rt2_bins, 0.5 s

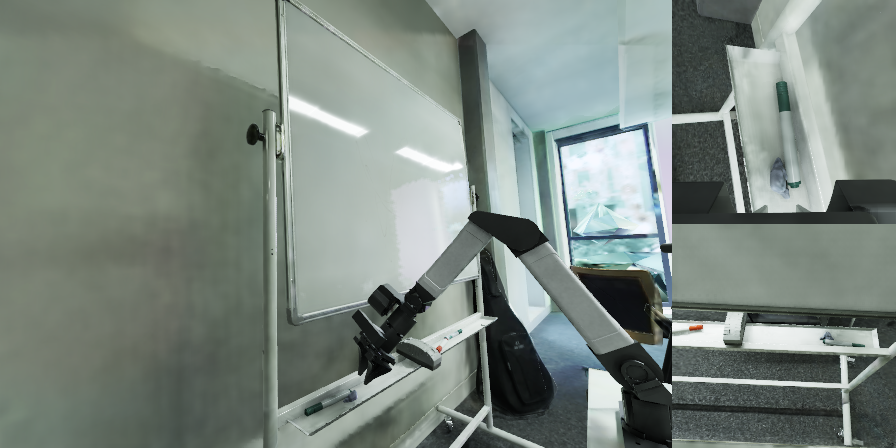R 493 125 70, 52 46 -71, 85 -24 47, 25. Camera 39 686 392, 69 -72 10, -72 -70 -3

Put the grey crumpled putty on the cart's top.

0 136 136 112 126 131 129 134
